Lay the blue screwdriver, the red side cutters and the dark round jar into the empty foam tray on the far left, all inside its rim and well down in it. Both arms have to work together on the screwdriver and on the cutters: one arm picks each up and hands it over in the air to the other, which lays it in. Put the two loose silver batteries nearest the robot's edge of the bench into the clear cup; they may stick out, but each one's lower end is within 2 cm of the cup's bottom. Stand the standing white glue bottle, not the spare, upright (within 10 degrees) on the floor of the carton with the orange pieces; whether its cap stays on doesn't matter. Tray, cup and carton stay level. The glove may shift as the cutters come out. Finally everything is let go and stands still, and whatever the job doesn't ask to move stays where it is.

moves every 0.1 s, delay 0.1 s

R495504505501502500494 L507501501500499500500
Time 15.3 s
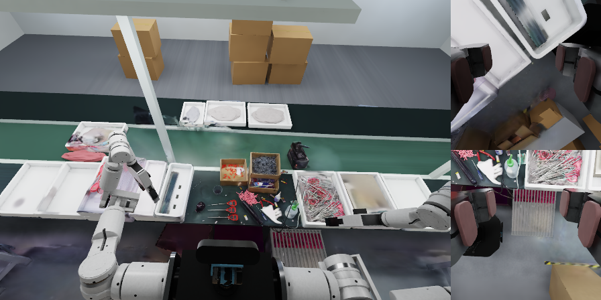C552 R634731334503595531600497500101e687661254 L400772386505600494572493431102e369730357

R490510510501504500494 L515504502500498501500
R481520518501507499495 L529507504501497502495e503495503
R472527527502510499494 L541510505502496502495e506494505
R467533532503512498494e462449519 L548512506503494504500
R463537535503513498493e428424502 L557513507503493504500
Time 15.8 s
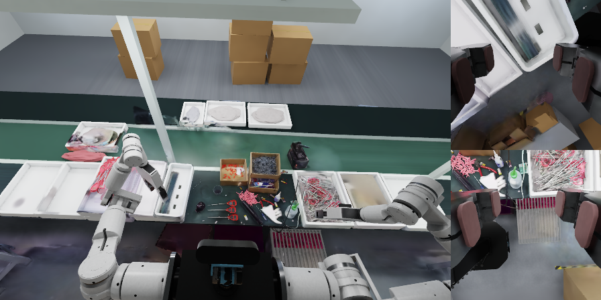C552 R623738345507593535599498485087e679650260 L413776388501600497577497436097e374729359

R466537535503514497493 L562514508503494504500
R470537536503515496495 L562514508503494504500e546498511
R466538536504514497495 L561514507502494503495e547497508
R464540535503514497494 L559514507502494504500
R464539535503513497494 L552521505502495503500
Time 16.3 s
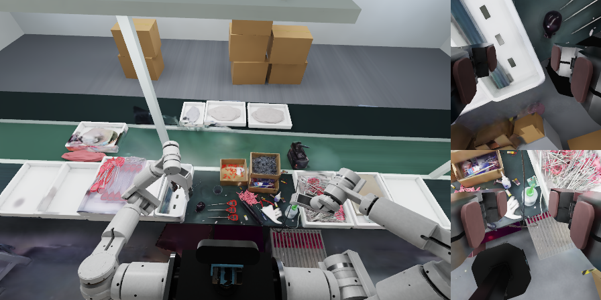C552 R602756367519590539591499458072e635620275 L445783392494600503585506447091e397730364

R464538536503513497494 L544528504502496502500
R466540534502513497500 L534537502501497502500
R468541533503511498500 L525544500e519526491
R480545530502508498500 L519543498e513528490
R492549525501506498500 L515540496
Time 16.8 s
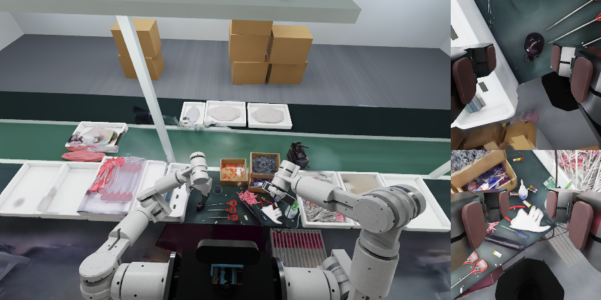C552 R583776387530587539578501437066e592622303 L464801395490599506587511453091e411735362

R504554519 L510528497
R513555516e488530542 L506517497
R515551512e495529540 L504508498
R513547509 L502502498
R510534506 L502500499e506506497
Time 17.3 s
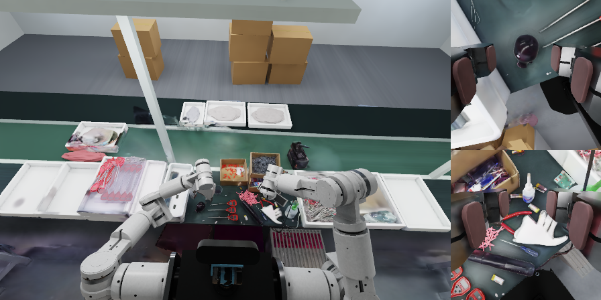C552 R586802398533586538574501433066e580636322 L467811395490599506587511452091e413741360

R508521502 L502501499e506507496
R504511500 L502501498
R502505498e505503507
R501504498e505502505
R500504497
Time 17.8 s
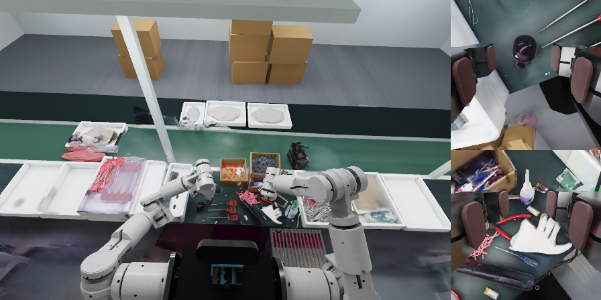C552 R588808400533586538575501433066e578641328 L468811395491599506587511452091e414743359

R501503498
R501503498
R501502499
hold
hold
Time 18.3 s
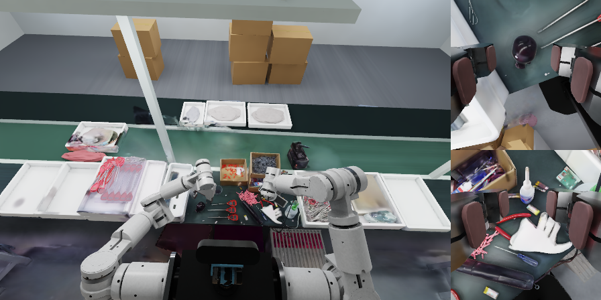C552 R588809400533586538575501433066e579642329 L468811395491599506587511452091e414743359

hold
R501504501500499500500 L499504499500501500496
R502507503500498500500 L499508499500502500500
R505512506500496500500 L498515499500504500500
R507518508500495500500e507511514 L497520498500505500500
R508521508499496500500e507514517 L496524498499504500500
R507523508499496500500 L496526499500503500500e498521490
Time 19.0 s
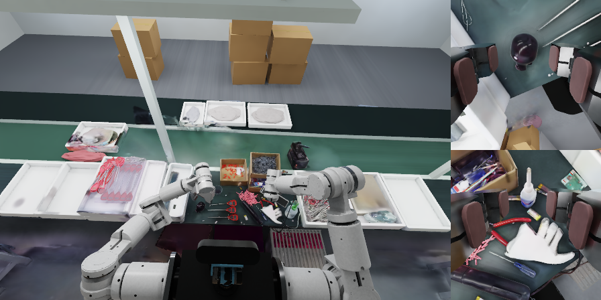C552 R591817404530587540579501439066e580646333 L468819394492599506584510446086e411748357

R508521509 L497524499e501522488
R507519508e505517516 L499523498
R505517507e508516516 L498520500
R504517505 L498517500
R504511504 L498512500e505512492
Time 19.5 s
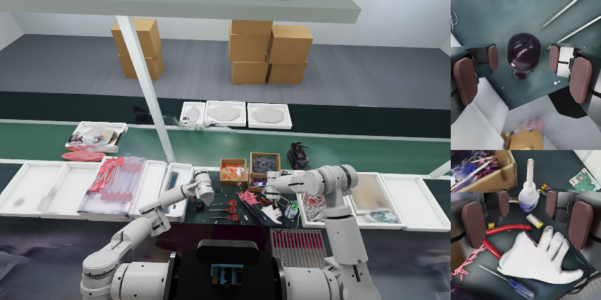C552 R594826408530586541580500441066e581653340 L466830394492599506583511445086e410755354

R503507503 L498507500e508512492
R501503501500500500460 L501504499499500500470
R500500499500500500460e510502505 L501500499499500500470
R500500500e512502506 L500500500
R499502500500500501505 L500501500500500500509
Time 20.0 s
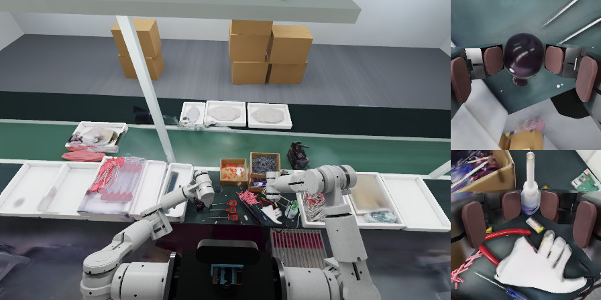C552 R595828409530586541580500441024e583656342 L466833394491599506583510445052e411758351

Le504505496
Le504505496
L501500499500500500505
hold
hold
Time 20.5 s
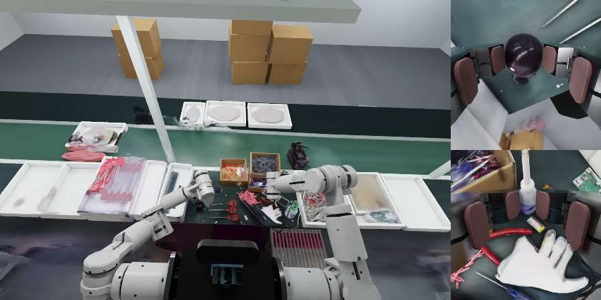C552 R595828410529586541580501441025e584656343 L466833394491599506583511445056e412759351

hold
hold
hold
R500497500 L500497500
R500495500 L500494500
R499488499 L501484502
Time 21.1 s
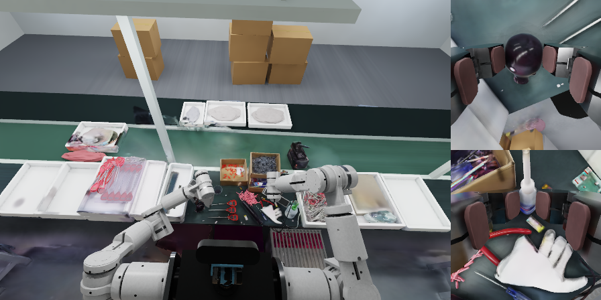C552 R595828409529586541580501441025e585655343 L466832394491599506583511445056e413758351

R498480498 L502475503
R496471498e520482493 L502465504
R495465498e524479491 L502459505
R495466498 L504459506
R495468499 L504461505
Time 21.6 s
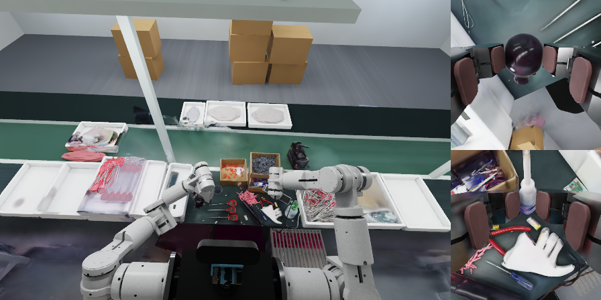C552 R594814408529586541581500441025e592647339 L466816396491599506583511445056e417751355

R497478499 L502473504e499478511
R498486500 L502483503e494483509
R499493500 L498491503
L500498501
hold
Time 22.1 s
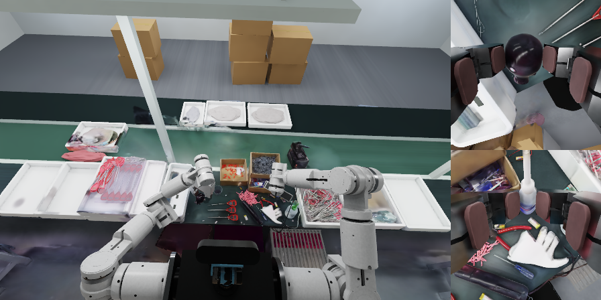C552 R593806407529586541580501441025e596642334 L468805397491599506583511445056e418741359

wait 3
R493499501 L499493503
R487497502 L498487506
R473493506 L494477512500502500500
R462490508 L490468516500503500500e491470512
R453489510500499500500 L478470521502507500500e480472512
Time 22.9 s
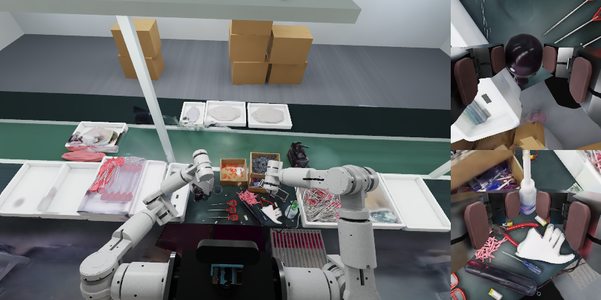C552 R585803409530586541580501440025e593643335 L466798400491599506582510443056e416737361

R449488512500497499500 L468474525503512501500
R447490517500491500500 L459485525502516502500
R449494520500486501500e497511509 L451492526503519502500
R453497523500480501500e507511512 L447496526503520502500
R454500525500475500500 L448497525503521503500
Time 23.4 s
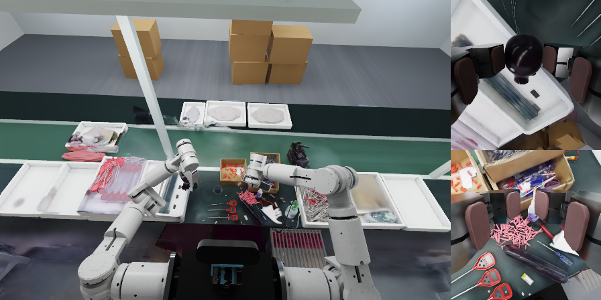C552 R558798418522586545590500456025e586648338 L446789413491599512561515422056e400728365

R457501528500475500500 L447497525503519503500e460503494
R457502529500476500500 L446499526502517502500e462504491
R463505533500482501500 L449501526502512501500
R467507537499486501500e510532524 L448502526501507501500
R476515538499492500500 L447504526500503501500
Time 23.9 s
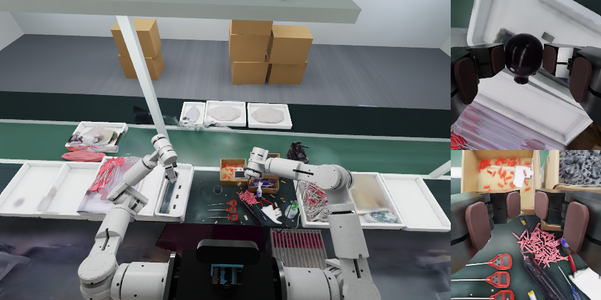C552 R536799436501586551600500498025e592657346 L419788428493598520532521407056e379727362

R482521535 L448505526
R489527525 L449505526e485498495
R492533515 L449505526e489497496
R497536506 L459511521
R499538499 L464517518
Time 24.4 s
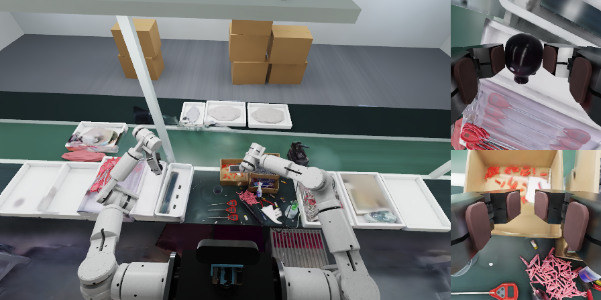C552 R529811451499587550600500501025e589674354 L393792443493598520530521407056e369725359

R500532499 L474524512
R500527499 L483530506
R501518499e502514504 L490529502
R500511499e504509504 L494525501e502518496
R499507499 L497518500e503515497
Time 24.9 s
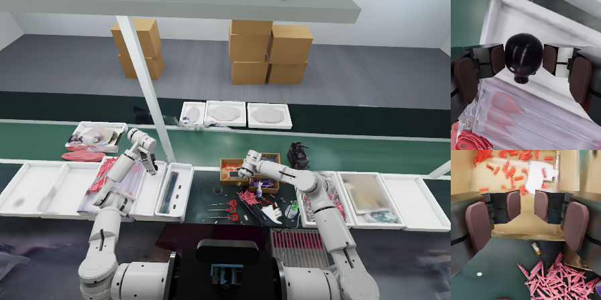C552 R529825451499587550600500502025e586684357 L382804449493598520531521407056e365728357

R500504499 L501512499
L500506500
L499503500
hold
hold
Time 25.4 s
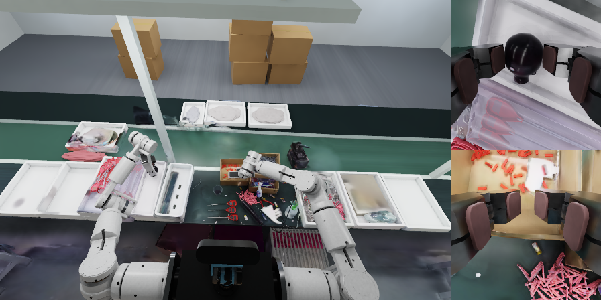C552 R529826450499587550600500502025e587685357 L382809449493598520531521407056e365731356

hold
hold
R500495499 L501500500500500500529
R500490498 L500500500500500500529
R500479495 L500500500500500500508
R501471493
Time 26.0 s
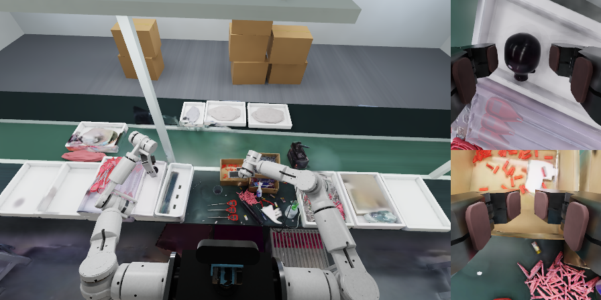C552 R529823450499587550600500502025e587682357 L381809449493598520531521407082e365731356

R501464490500499500512
R502461487499499500512
R504466477497499500519 L500497499
R507472469495500500515 L501494499
R512480460492499500510 L502485498
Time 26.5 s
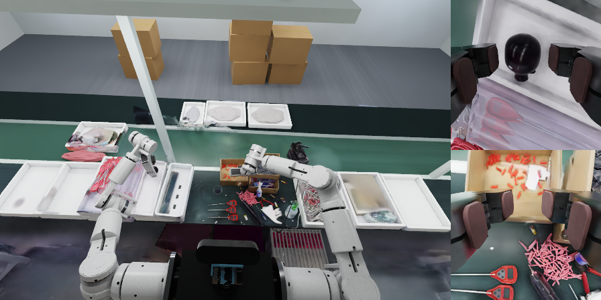C552 R530806440499589546600500503052e594668353 L382808449493598520531521407082e366731356

R515485456490499500506 L504477496
R525492463491499500500 L510469495e508492505
R533498470492499500500 L515463494e512490508
R543505477492500499500 L519463495
R549510484493500499500 L519466495
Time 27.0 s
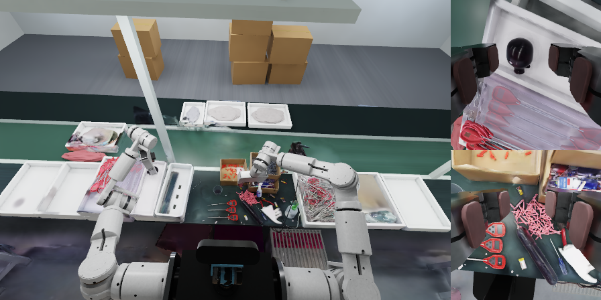C552 R543802419498595531600500505060e610661350 L386794445493598519531521407082e369727359

R547511487494500500500 L514475497
R543510490495500500500 L509484498
R530507493496500500500 L505493499
R518504495 L502498500e507505501
R508502498 Le506506501
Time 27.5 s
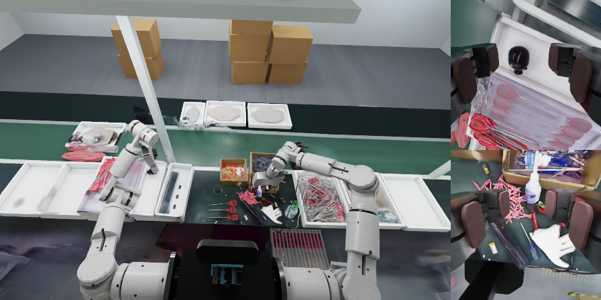C552 R564806413499598522600500505060e627663349 L391784444493598520531521407082e372722361

R502501499
hold
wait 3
R501504502497501500500
R501508503495502500500
R501517505492505500500
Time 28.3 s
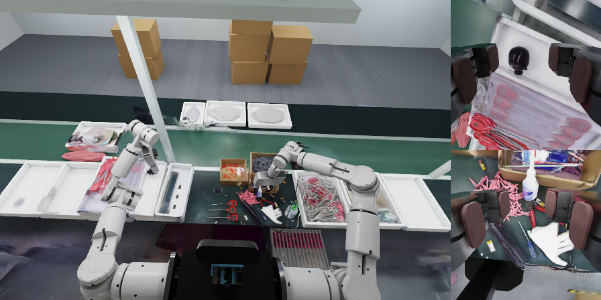C552 R565808413499598519600500505060e627666350 L392784444493598520531521407082e374723361

R502523507489506499500
R500526507490505500500
R499527506492505500500
R500526504495503500500
R498525502
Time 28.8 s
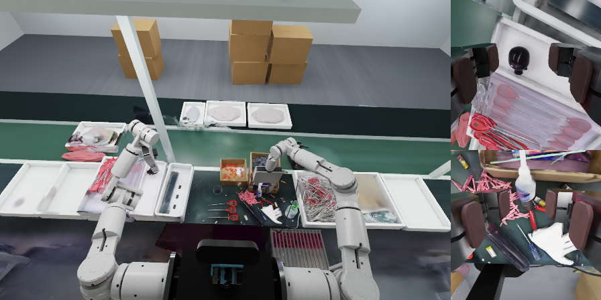C552 R566820417500600503600500496060e620680358 L392784444493598520531521407082e374723361

R499522501e492508503
R500519501e492506502
R502513501
R500507501
R500504500500500500470
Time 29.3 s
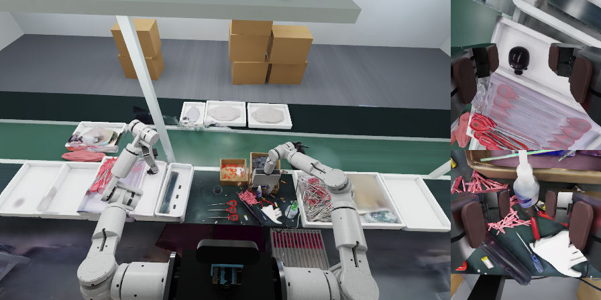C552 R566829417500600502600501495060e617686359 L392784444493598520531521407082e374723361

R500501500500500500470
hold
hold
hold
hold
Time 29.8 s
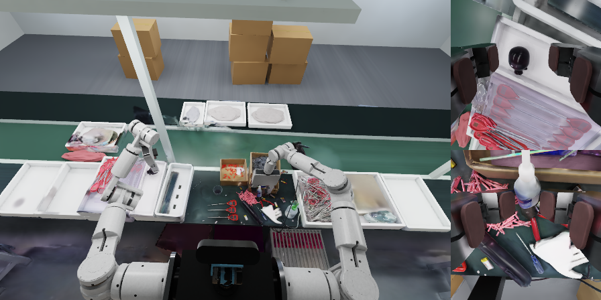C552 R566830418499600502600501495027e617686360 L392784444493598520531521407082e374723361

hold
hold
hold
hold
hold
R500500500500500500487
